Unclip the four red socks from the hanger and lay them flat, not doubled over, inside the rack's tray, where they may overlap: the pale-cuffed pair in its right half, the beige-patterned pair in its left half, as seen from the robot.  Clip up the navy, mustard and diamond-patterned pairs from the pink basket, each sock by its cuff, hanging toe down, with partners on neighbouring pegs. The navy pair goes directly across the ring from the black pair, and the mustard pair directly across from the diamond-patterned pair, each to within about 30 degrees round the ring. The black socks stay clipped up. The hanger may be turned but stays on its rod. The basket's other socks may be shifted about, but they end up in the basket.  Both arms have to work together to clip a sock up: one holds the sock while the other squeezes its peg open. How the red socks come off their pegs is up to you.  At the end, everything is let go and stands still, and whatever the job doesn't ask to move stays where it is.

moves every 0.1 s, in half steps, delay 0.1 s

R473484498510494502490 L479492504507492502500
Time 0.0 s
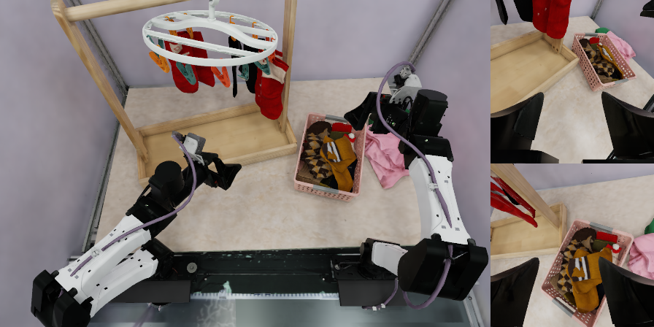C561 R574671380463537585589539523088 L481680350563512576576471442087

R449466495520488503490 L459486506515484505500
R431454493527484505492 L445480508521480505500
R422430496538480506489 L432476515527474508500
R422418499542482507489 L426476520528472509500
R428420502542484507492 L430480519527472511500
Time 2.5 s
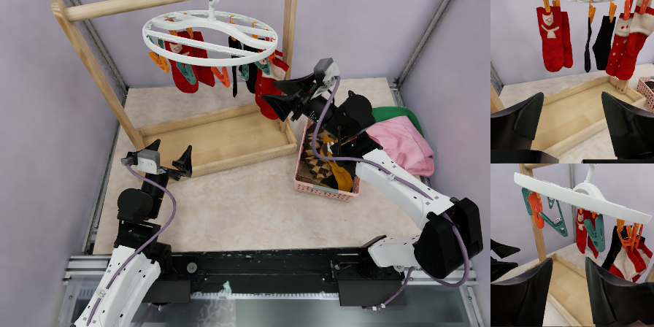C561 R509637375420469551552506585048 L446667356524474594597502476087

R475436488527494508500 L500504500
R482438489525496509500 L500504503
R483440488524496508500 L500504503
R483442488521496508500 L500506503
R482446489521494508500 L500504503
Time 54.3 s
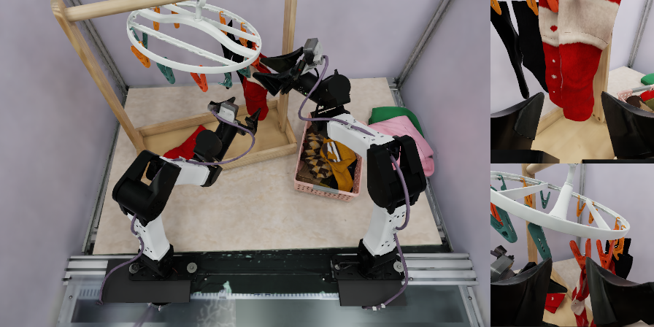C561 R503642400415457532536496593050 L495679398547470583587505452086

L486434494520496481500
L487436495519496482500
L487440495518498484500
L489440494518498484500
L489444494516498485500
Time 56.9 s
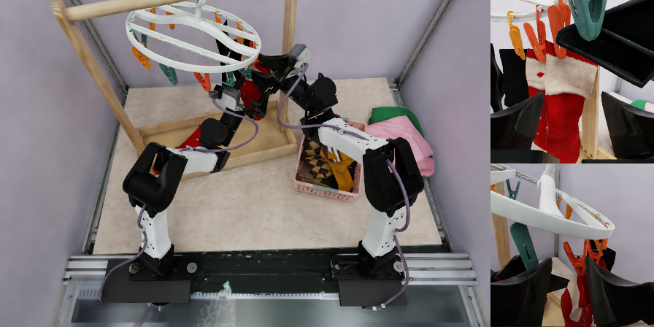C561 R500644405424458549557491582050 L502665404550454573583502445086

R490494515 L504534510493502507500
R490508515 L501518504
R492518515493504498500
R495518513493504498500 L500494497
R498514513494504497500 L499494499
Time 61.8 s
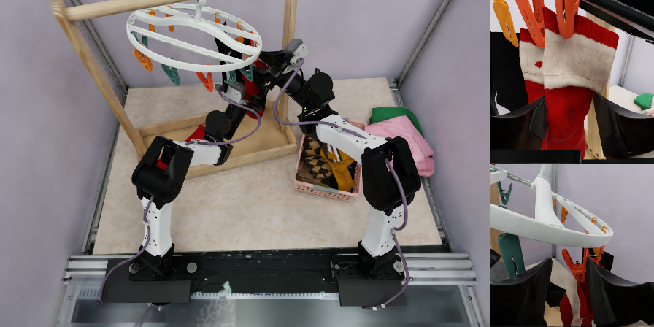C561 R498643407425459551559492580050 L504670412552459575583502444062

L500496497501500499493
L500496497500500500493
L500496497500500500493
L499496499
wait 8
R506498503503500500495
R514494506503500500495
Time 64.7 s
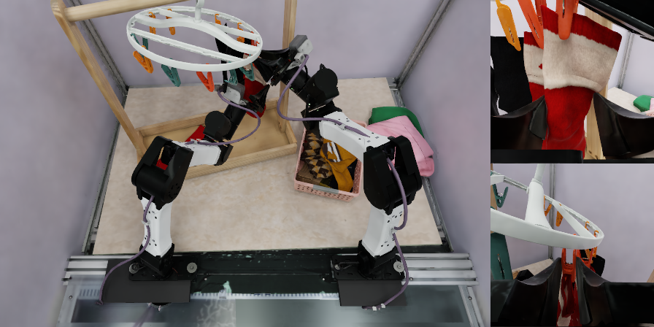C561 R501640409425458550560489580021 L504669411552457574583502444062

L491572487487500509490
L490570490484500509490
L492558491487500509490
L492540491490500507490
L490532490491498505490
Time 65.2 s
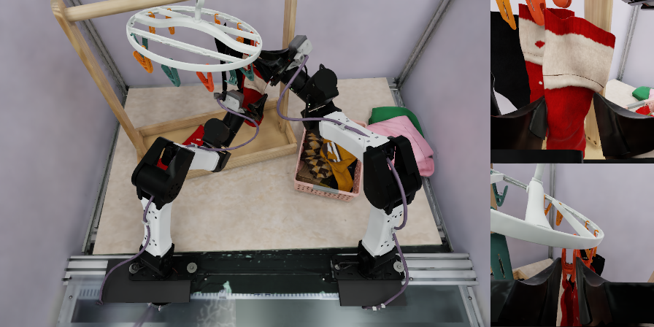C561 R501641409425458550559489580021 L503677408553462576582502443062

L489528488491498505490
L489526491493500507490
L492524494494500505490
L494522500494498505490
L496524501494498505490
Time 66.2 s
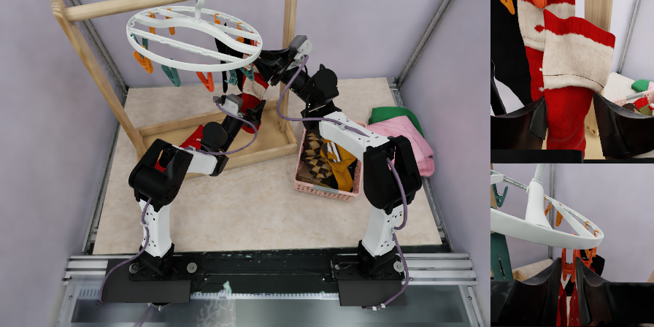C561 R501640409425458550560488579021 L501681406554466577582502443062

L499504501
R500504500
R499504501
R500504503
R500504503
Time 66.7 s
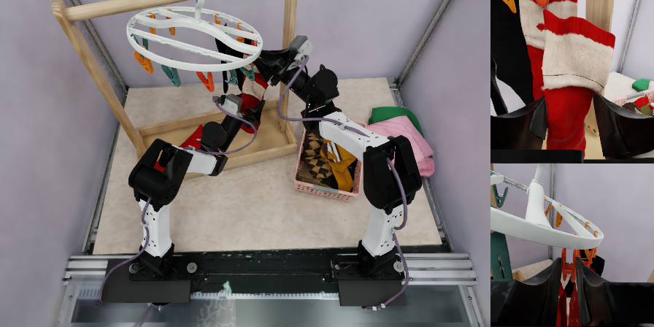C561 R501640409425457550560488579021 L501681406554466577582502443062

R500504503 L475510496496512507490
R499504501 L448516491490526512490
R499504501 L424520486485540516490
R499504501 L420512482485548516490
R500504503 L436510470482556516490
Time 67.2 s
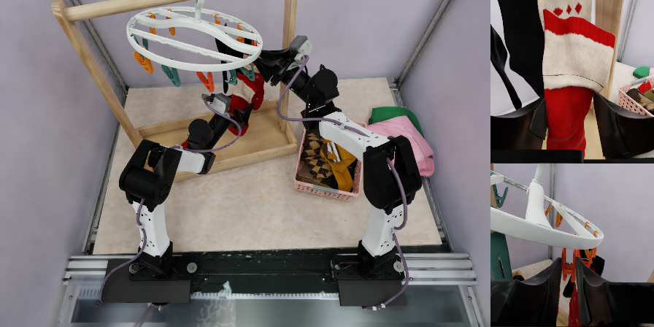C561 R501640409425457550560488579021 L490684407561473574578505438062

R500504503 L452524460478562518490
R500504503 L456534456474564519490
L450532459474564519490
L448524461477564519490
R499504501 L446516466477564519490
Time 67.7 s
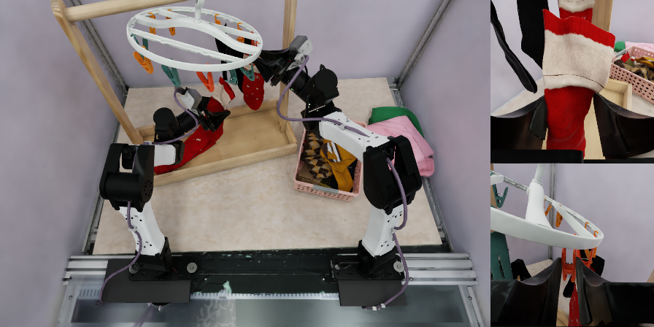C561 R501640409425457550560488579021 L473687404582488556556505418062

L483540473475554523490
L519568479472546529490
R507498493493502493500 L561586486471536536490
R516494485488504487500 L585592491469530540490
R516492482486504485500 L578584493472522534490
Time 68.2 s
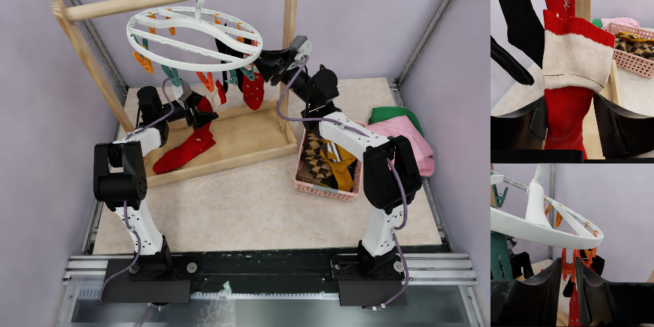C561 R501641409425459551560489579021 L471689403595507532531507405062

R510490469489514488500 L575594493471516536490
R501492460496526493500 L569602495472510540490
R500496465499530496500 L559592502475506537490
R491498459499534496500 L564590501477508543490
R493496460500538494500 L569592495477510546490
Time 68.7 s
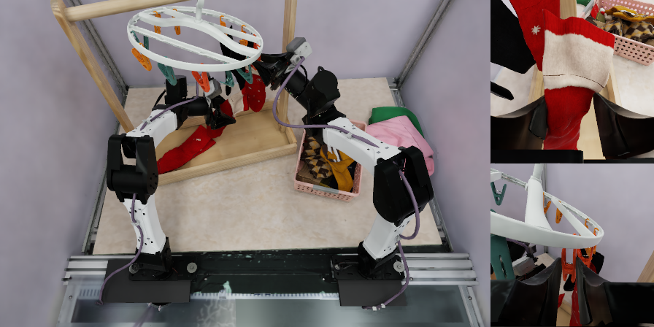C561 R502640405429464561568491573021 L483698403594526522522504403062

R494496464502532496500 L557580496480508540490
R493494460502536496500 L550592492482508545490
R490494457503540494500 L544604486479508550490
R493496463503532494500 L547610489481510556490
R502494473503522494500 L549618487482510560490
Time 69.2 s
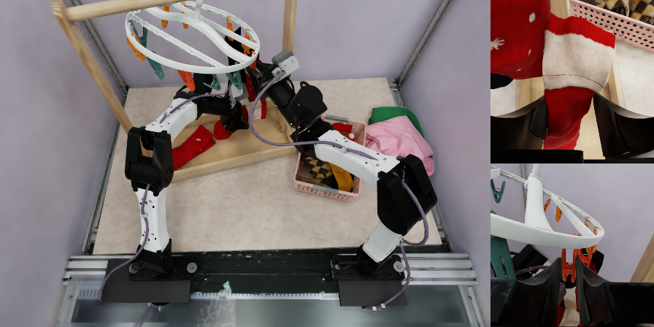C561 R498640398445465576583491555021 L495709405585550514515503401062

R509492486503510494500 L540628476483510555490
R509494489503504494500 L526632475483508549490
R505494487 L509612478485506536490
R500494486502500496514 L505600487488502531490
R496496484500500497508 L505588490492502527490
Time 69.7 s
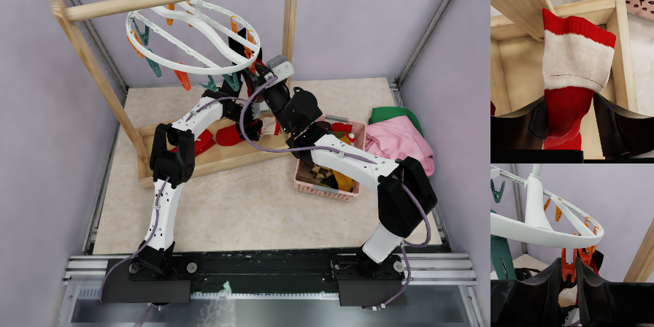C561 R499640397448465578585488551023 L502727402571570505508500400062

R493498487500500500518 L506564495494500520490
R492486488503498503510 L506548495494500514490
R495486489504498504518 L509532489494502508514
R496490490505498506510 L510524490496502507514
R508494476505496506505 L503492489496502496512
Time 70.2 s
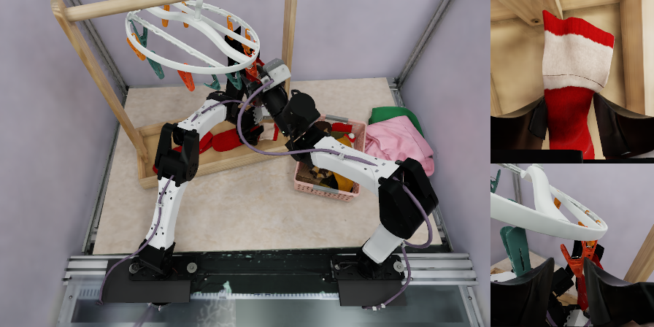C561 R498643396447469579584486552049 L501732403566575506509500400074

R520494462507494507500 L493462487498504486500
R531484452510492510500 L486434485497504476500
R528456457514492515500 L492436483498504477500
R536442450518490519500 L495408491507498466512
R543450446518486519500 L500394494514492457512
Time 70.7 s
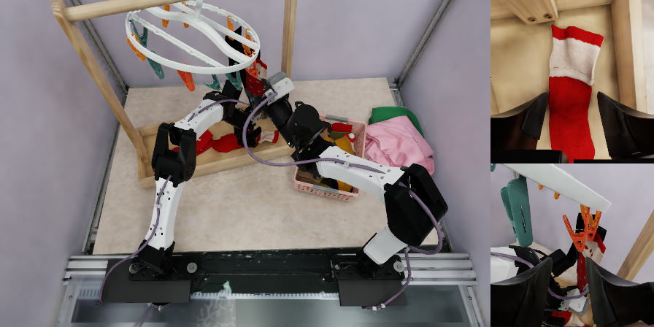C561 R501650391445473579584485553050 L499729402570571505509498400076

R555460468516474520500 L509388492519488447509
R558452495518462525500 L516376502523484440500
R556438527519452529500 L521370513526482437500
R543446534519442529500 L521370516526480437500
R499454537519432526500 L521370516526482437500
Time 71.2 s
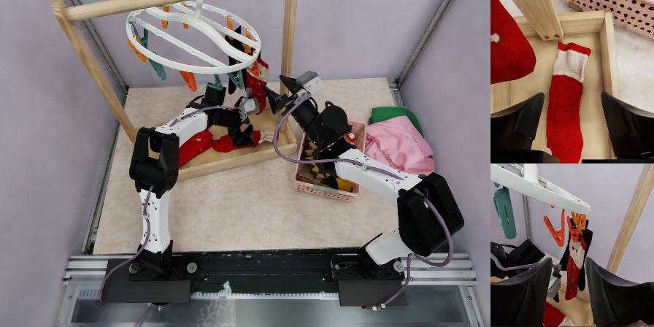C561 R515648392441465572579490560050 L498716399583552517519503402086

R465452541519428523500 L518370513526482437500
R457438516521442519500 L517366512528482436500
R465434486521458516500 L512362510528482436500
R483436467519474512500 L510358507530482436500
R492436471518484511500 L505354506532480437500
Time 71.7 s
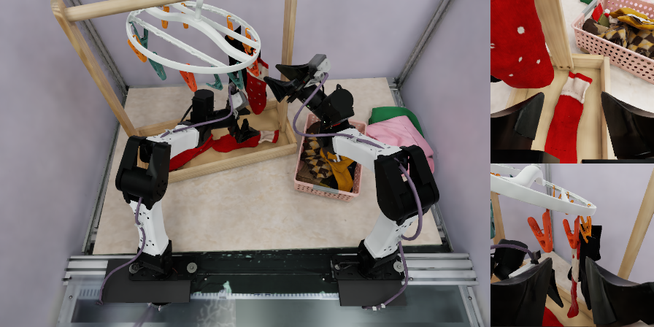C561 R512649401426458553560496580050 L500701399592519535535505406086

R498444480517490509500 L501354504532480437500
R500448486514492509500 L498352504530476439500
R500454489512494507500 L497358503530476442500
R502472493507496504500 L497370500526478446500
R501492499 L497384497523480451500
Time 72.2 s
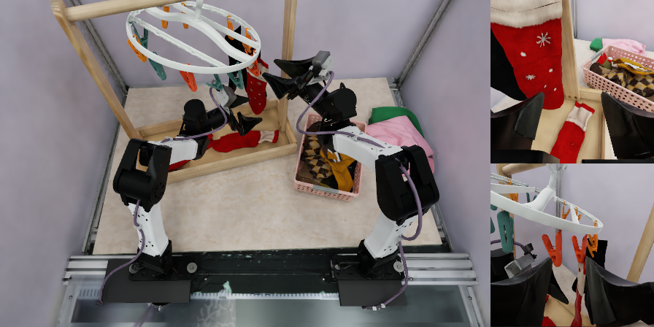C561 R511642399425452546556492582050 L500686401589490545546505411086

R501504504 L499408493518486464500
R501508504 L499426493514488468500
R501506504 L496440493511490473500
R501506504 L495444494509490475500
R500506506 L496452493508492476500
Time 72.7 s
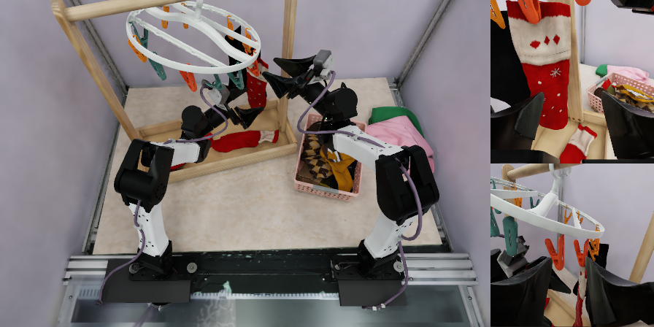C561 R511641398425451545555492583050 L500675401582472550553505415086

R501506504 L499456493506492478500
R501506504 L499460493506492478500
R501506504 L499462493506492478500
R501506504 L497470494503494480500
R500506503 L497480497502494484500
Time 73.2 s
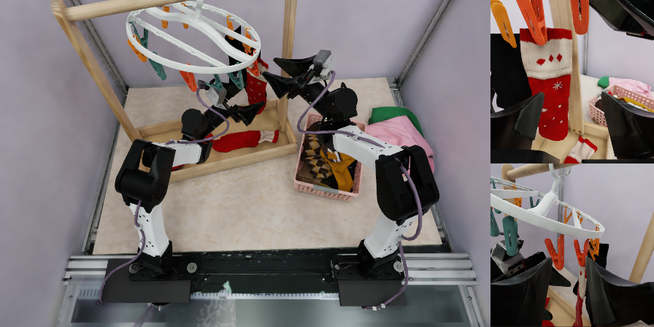C561 R511641398425451545555492583050 L500669400577462551556505418086

R500504503 L497488497500496489500
L500494497497496491500
L500498497497498491500
L502500496496498493500
L502498496497498494500
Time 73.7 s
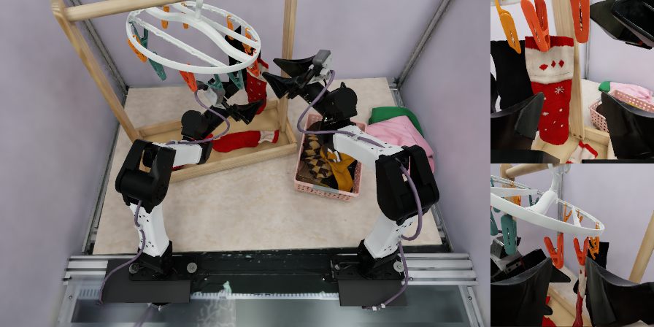C561 R511642399425452546555493583050 L499667400576460552558504418086

hold
hold
hold
hold
hold
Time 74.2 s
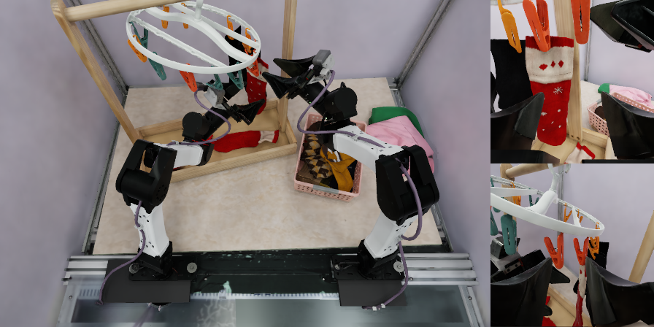C561 R511642399425452546555493583050 L500667400574458553559501419086

hold
R492506524500492500500 L499506528500484500500
R486510546499484501500 L497512558500468500500
R477516566497474503500 L504516578500462500500
R474526568494468503500 L513520590500462503500
R478520537496470501500 L510522573498472504500
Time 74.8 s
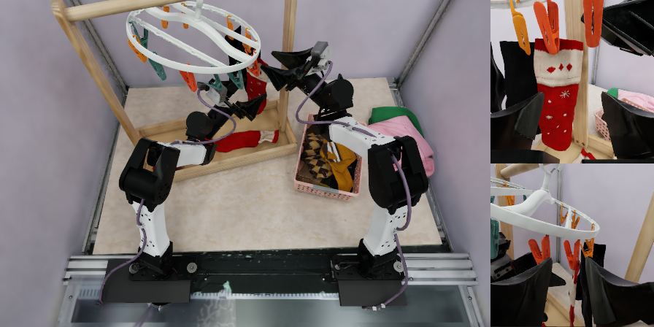C561 R509644410423452542551495586050 L501667406566456561568500426086

R470506515499474501500 L503520550498480507500
R466496505500480500500 L499516528498488507500
R472496505500486500500 L499510520500492506500
R469504510500492500500 L502508517500496506500
R469512510496494498500 L504508516500498506500
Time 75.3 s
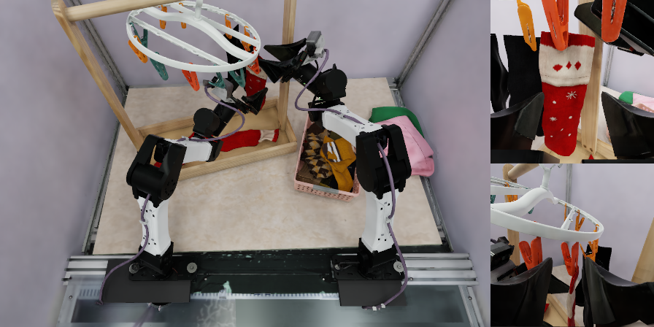C561 R506643413420450534543494590049 L501669411561456566573500432086

R464512512496496498500 L505510514500498506500
R471514510494496497500 L504512510
R474514510493498498500 L501510504
R476510509 L501504501
R473506509
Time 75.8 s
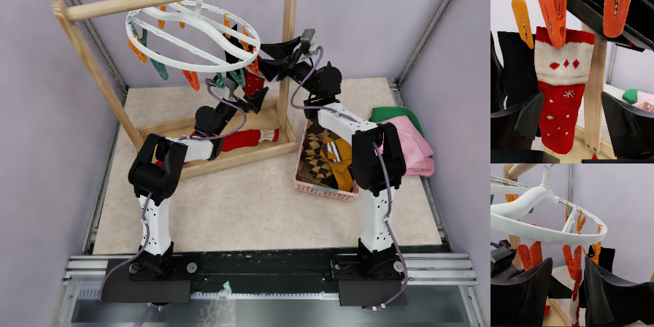C561 R502643414420451533541495591049 L501670413562459567574502433086

R470506509 L500496497
R470506509 L500494497
R474508508 L500496497
R481510506 L500496497
R484512504 L500496497
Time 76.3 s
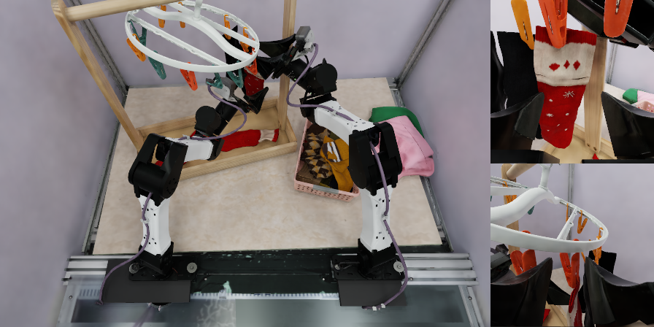C561 R499642415420451533541495591049 L501670413562459567574502433086

R487512504 L500496497
R487510501 L500496497
R487510501 L500496497
R487510501 L500496497
R492506500 L500496497
R496504501 L500496497
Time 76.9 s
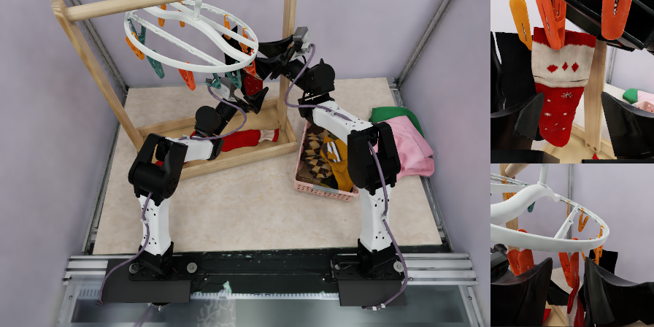C561 R498643416419451534541496591049 L501670413562459567574502433086

L500496497
L500496497
L499496499
L499496499
L500496497
hold
R501498499503500500488
R501498499503500500488
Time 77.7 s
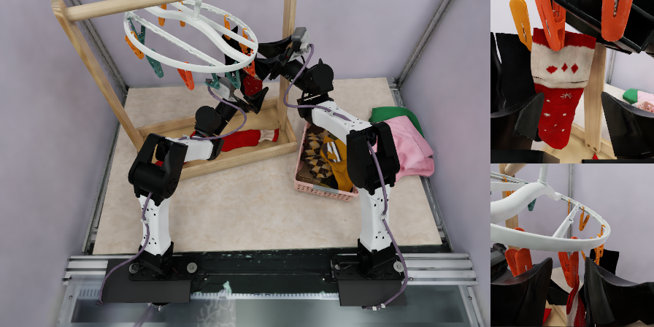C561 R497643416419452534540496591048 L501670413562458567574502433086

R501498499501500501491
hold
hold
hold
hold
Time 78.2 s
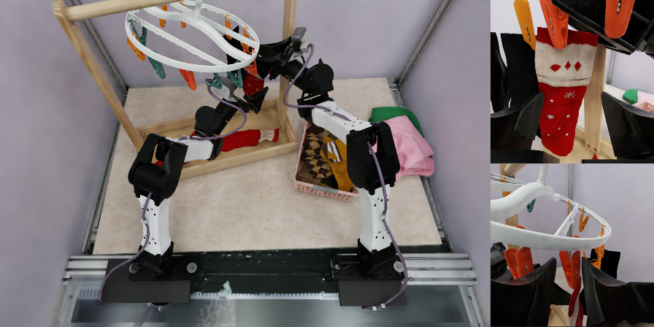C561 R497643416419452534541496591038 L501670413562458567574502433086

hold
hold
hold
hold
hold
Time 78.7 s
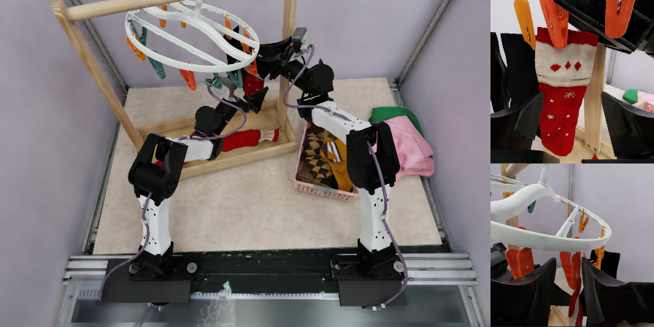C561 R497643416420451533541495591038 L501670413562458567574502433086

hold
L496500504
L491500508
L487500512
L482500516
L485500516
L485500516
L485498516
L487498515
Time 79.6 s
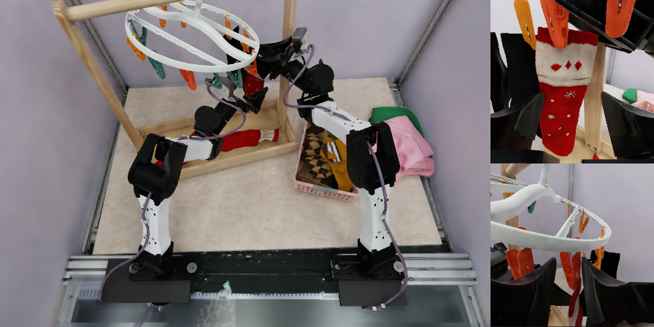C561 R497643416420451533541495591038 L501670413562458566573502432086

L490498515
L490498515
L490498515
L491500514
L494508511
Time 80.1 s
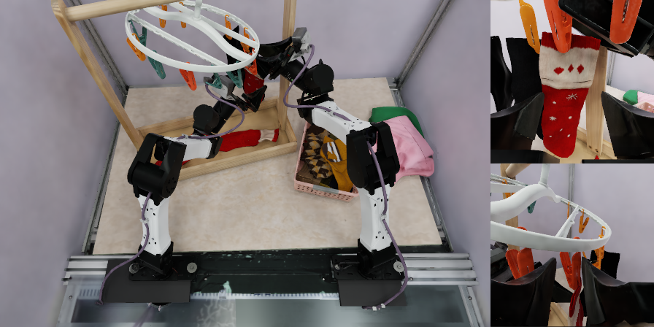C561 R498643416420451533541495591038 L500668414562457566574503433086

L500514506
L503516503
L503514503
L501510501
L501506501
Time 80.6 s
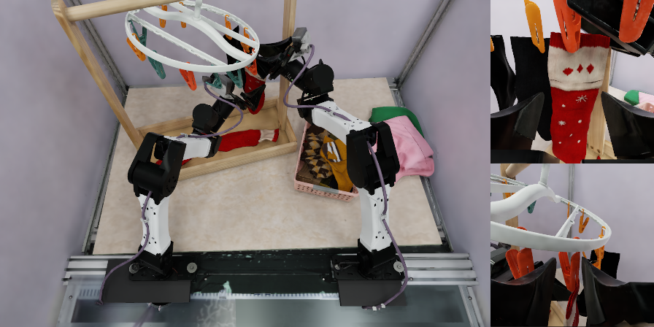C561 R498643416420451533541495591038 L499669415562457566574502432086

hold
L507500507
L514498515
L518498519
L515502513
L515506510
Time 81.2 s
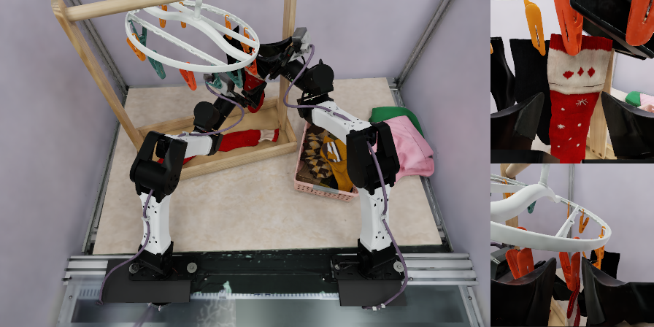C561 R498643416420451533541495591038 L500669417562457566574502432086

L515508510
L518506513
L519506515
L518508511
L514506506
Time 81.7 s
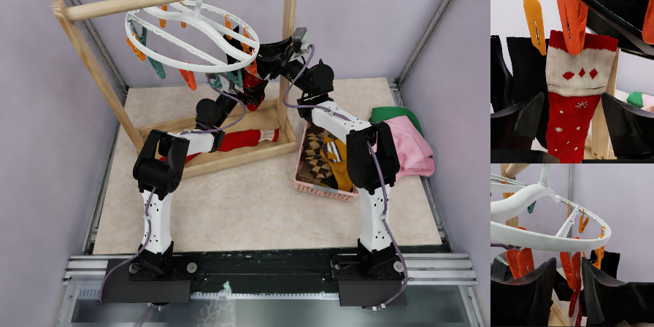C561 R498643416420451533541495591038 L501669420562457566574502432086

L510504502
L510502499499500501493
L510502499499500501493
L510500499499500501486
L510500499499498501486
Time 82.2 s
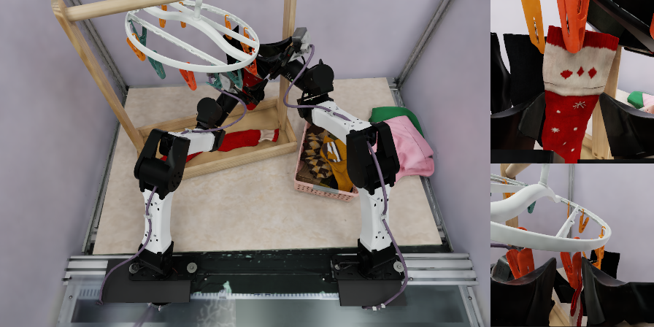C561 R498643416420451533541495591038 L502670420562458566573502432078

L507500499500498500486
L504500499500498500486
L503500500500500500493
L500502500499500501493
L500502500499500501493
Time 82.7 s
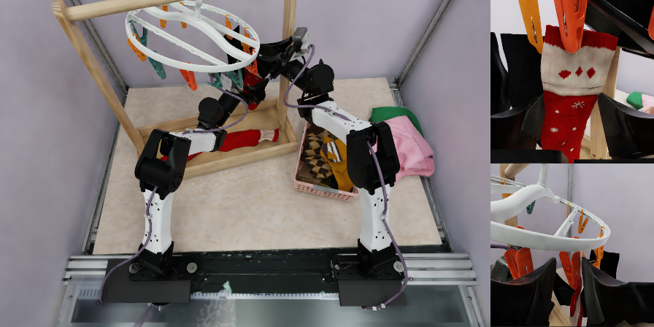C561 R498643416420451534541496591038 L503670420562458566574501432075

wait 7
R496500501500498497494 L506500497
R493500504500498497494 L509498495
R489500505501500499494 L513496493
R483500508 L516494493
R481500506 L516494491
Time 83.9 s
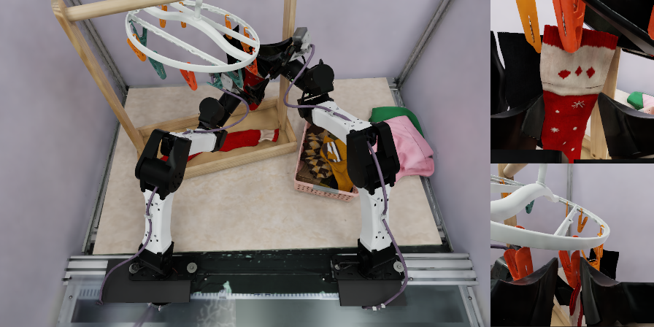C561 R498643416420451535542496591032 L503670420561458567574501433075

R481498504 L513494493
R486490500 L507494493
R489480497506498500500 L504494496
R490478495506498500500 L504494496
R493480496506498500487 L503494494
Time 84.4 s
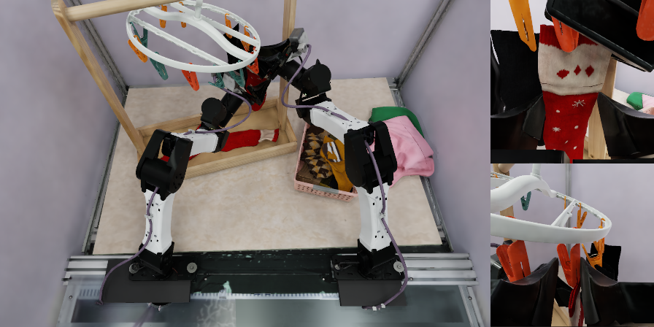C561 R496645418420452536541498591031 L505670420561459568575501433073

R497486497506498500487 L503494494
R499488496506498500488 L503494494
R500488497504500502492 L502490496503502500490
R500490497504500502494 L496482496506500497490
R501490499504500502495 L492476497509500497490
